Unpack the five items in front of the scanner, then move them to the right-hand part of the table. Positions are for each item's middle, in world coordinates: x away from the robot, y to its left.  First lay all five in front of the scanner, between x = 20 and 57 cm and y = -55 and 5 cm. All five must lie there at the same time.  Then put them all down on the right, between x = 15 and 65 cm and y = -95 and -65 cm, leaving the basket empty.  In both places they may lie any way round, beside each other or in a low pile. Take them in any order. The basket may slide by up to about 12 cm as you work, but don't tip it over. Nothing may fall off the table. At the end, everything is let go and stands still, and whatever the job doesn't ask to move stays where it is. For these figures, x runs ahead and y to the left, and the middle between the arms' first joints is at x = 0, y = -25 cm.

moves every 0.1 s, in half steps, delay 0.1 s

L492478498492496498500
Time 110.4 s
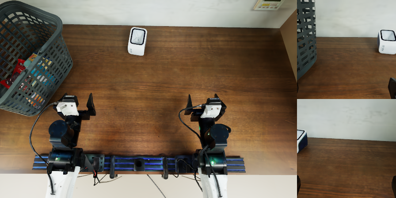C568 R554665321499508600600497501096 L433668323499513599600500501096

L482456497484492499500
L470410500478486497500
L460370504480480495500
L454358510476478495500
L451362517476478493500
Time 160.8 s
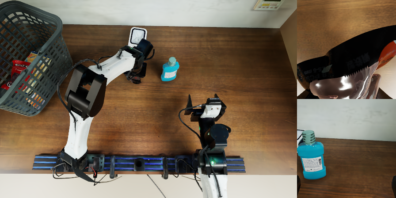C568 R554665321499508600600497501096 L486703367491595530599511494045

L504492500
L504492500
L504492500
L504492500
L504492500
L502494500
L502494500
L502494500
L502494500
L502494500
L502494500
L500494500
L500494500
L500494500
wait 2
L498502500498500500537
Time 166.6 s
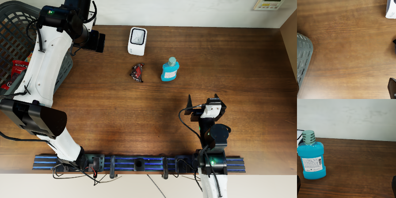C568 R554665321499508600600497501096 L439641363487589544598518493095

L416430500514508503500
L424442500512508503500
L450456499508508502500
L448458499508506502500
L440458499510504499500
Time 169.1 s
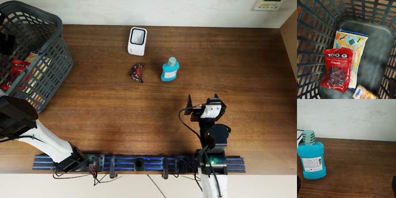C568 R554665321499508600600497501096 L372635357483585550596526489095

L454596496483512489500
L462582498485508489500
L468586498485510489500
L470588496485510489500
L466602492483512489500
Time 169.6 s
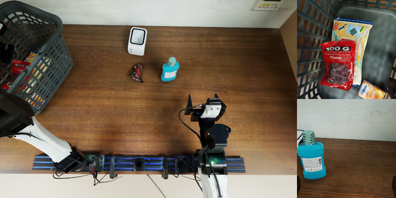C568 R554665321499508600600497501096 L366646355487589544596523483095

L472588493485508489500
L476590493485510489500
L478592493485510489500
L476602491483510487500
L480592493485508487500
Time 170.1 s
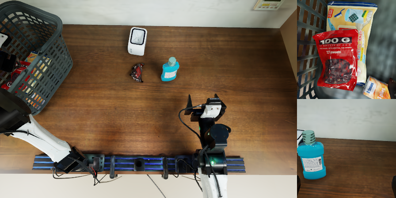C568 R554665321499508600600497501096 L360661352492593535595518475095

L484584495487508489500
L486572495491506490500
L488570495491506490500
L490568495491504488500
L492564494491504488500
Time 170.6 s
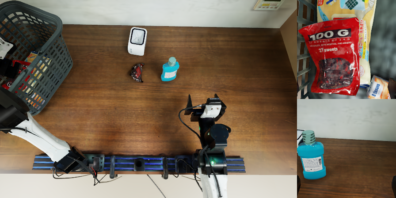C568 R554665321499508600600497501096 L358671351496595531594514470095

L492556496491502490500
L492552496493502490500
L492550496493502490500
L492552496493502490500
L492552494493500490500
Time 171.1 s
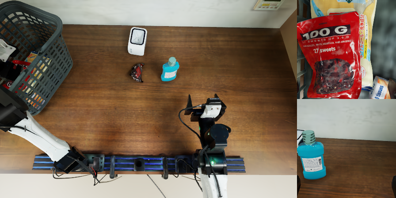C568 R554665321499508600600497501096 L357675351497596529594513467095

L494548496493500490500
L496542494494500492500
L496536496496498492500
L496534496496498492500
L496532496496498492500
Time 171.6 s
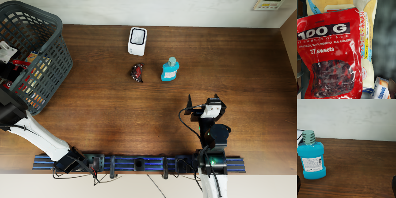C568 R554665321499508600600497501096 L357677351498596528593512466095

L496532496496498492500
L496528496496498494500
L498516498
L500504500
hold
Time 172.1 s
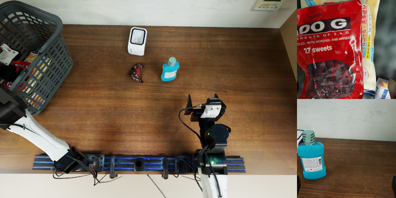C568 R554665321499508600600497501096 L356681350500597526594509467095

hold
L496516502502498498500
L492532502502496498500
L496554498500492498500
L502568494496490496500
L531548484496492496500
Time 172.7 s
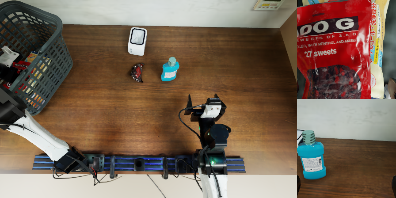C568 R554665321499508600600497501096 L355686351499596528594510469095

L557524479496494498500
L585506469496496496500
L598502467494498494500
L581482482494500492500
L560466491493500490500
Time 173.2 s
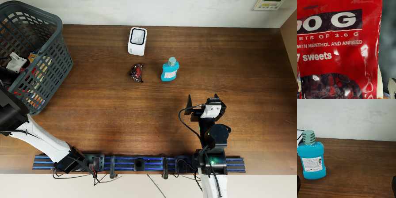C568 R554665321499508600600497501096 L362690347496596529595512472096

L524462507499500488500
L503462522505500486500
L486464537511502487500
L482474535509502489500
L479476525510500491500
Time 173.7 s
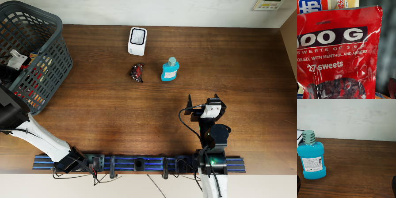C568 R554665321499508600600497501096 L366686348506596526596502472096

L481474523510500495500
L483474521510502495500
L483476521508502496500
L483478519508502496500
L485480517506502498500
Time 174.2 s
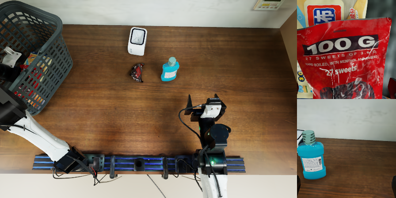C568 R554665321499508600600497501096 L362685350512595529596496473096

L491480513506502500500
L495482512506502502500
L495482510504502502500
L494482508
L494484508504502504500
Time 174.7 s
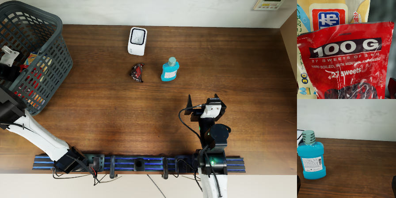C568 R554665321499508600600497501096 L361684352513594530596495473096

L496488506
L498490502
L500492502
L500494502
L500494502
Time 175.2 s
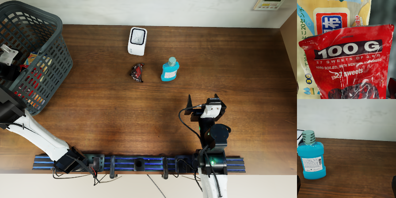C568 R554665321499508600600497501096 L361683352513594531596496472096

L500494500
L500494500
L500496500
L500496500
L502496500
L502496500
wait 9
L501514486
L501528474500498500500
L500540466
L497532472
L495530482
L496528492
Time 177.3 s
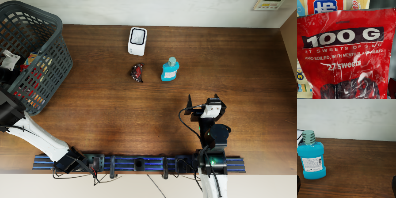C568 R554665321499508600600497501096 L361687349513594531596496473096

L498532492
L500530492
L498528492
L498528492
L498530492
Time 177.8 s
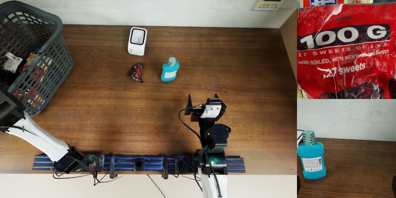C568 R554665321499508600600497501096 L361691349512594531596497473096

L497532490
L497526490
L497522490
L498520492
L498518492
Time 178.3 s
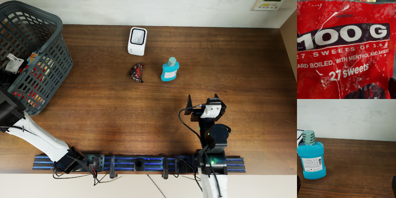C568 R554665321499508600600497501096 L362693348512594532596497473096

L498518492
L498518492
L498516492
L498514494
L498512496
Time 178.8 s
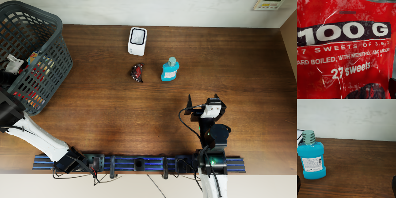C568 R554665321499508600600497501096 L361694348513594532596496473096

L500510498
L500510498
L500510498
L500510498
L500510498
L500510498
L500508498
L500508498
L500506498
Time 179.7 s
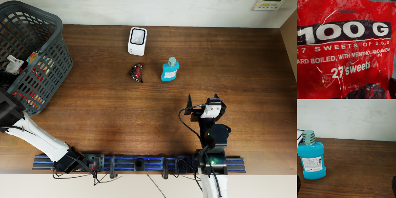C568 R554665321499508600600497501096 L361694348512594532596496473096

L500506500
L500504500
hold
hold
hold
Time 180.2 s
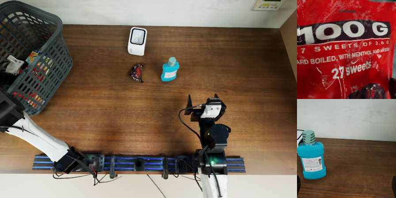C568 R554665321499508600600497501096 L361695347513594531596496473096

L500502500500500500460
L500500500500498500460
L502506498498500500460
L500520492492498502460
L495528488488498503460
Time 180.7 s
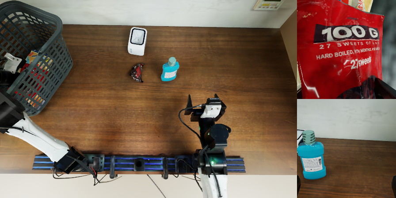C568 R554665321499508600600497501096 L362691349515592536596495473064

L495528486488498505460
L493530484486500507460
L493532482486500507460
L493532482486500507460
L493532482486500507460
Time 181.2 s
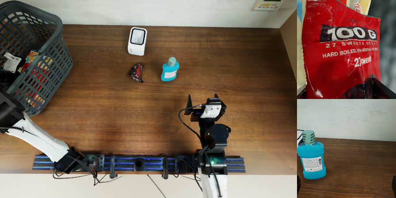C568 R554665321499508600600497501096 L362691350516591537596494473058

L493532482486500507490
L493532482486500507490
L493532482486500507490
L493532482486500507490
L493532482486500507490
L493532482484500507490
L493532482484500507490
L493532482486500507490
L495504478486504507490
L499476476486508509490
L503428474493516514490
L503388474499524522460
L501348488512524529460
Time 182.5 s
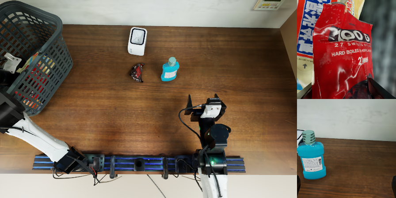C568 R554665321499508600600497501096 L364688345519594528595490469047

L494360504520518529460
L497332514528512533460
L503358516525508525460
L507336520530502528460
L509314524534496530460
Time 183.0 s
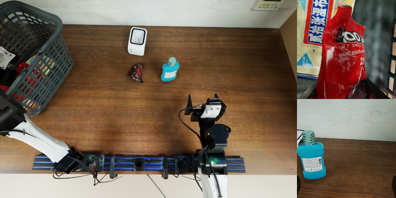C568 R554665321499508600600497501096 L363673344511595530593501463043

L513336521529496526490
L517320527536488528490
L521360519529490520490
L523342523533484522490
L527320525539474522490
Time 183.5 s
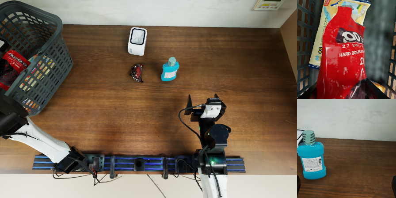C568 R554665321499508600600497501096 L362656347500592538594514468042

L527338519537478518490
L533326514541474518490
L530362504533482514490
L536350508537476512490
L542332508543470512490
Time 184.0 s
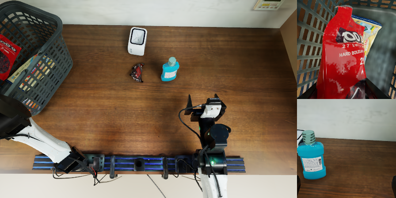C568 R554665321499508600600497501096 L363639352486586548596525485042

L540348504539476512490
L550346495542472508490
L557342487544468504490
L551358487540474504490
L577352474542472500490
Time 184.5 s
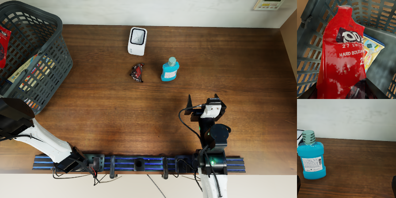C568 R554665321499508600600497501096 L367623356474578557596527506042

L567380470534480500490
L586370463538476496490
L596384453534480496490
L607396446530486494490
L611410438524492495490
